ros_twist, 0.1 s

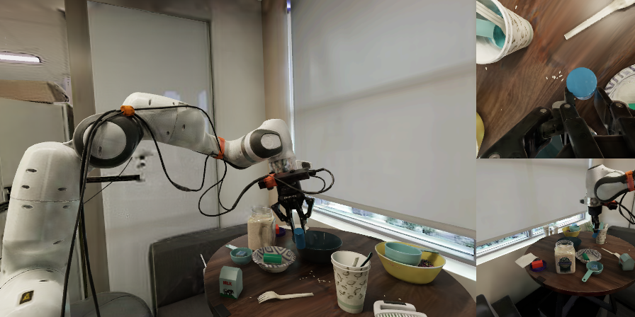R 636 -29 158, 7 -25 -97, -60 76 -24, 28. Camera 167 -568 416, 45 89 -5, 89 -45 -4

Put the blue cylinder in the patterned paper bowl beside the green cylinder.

twist: {linear: {x: -0.032, y: 0.106, z: -0.050}, angular: {x: -0.22, y: 0.16, z: 0.42}}
gripper: {position: 0.000}
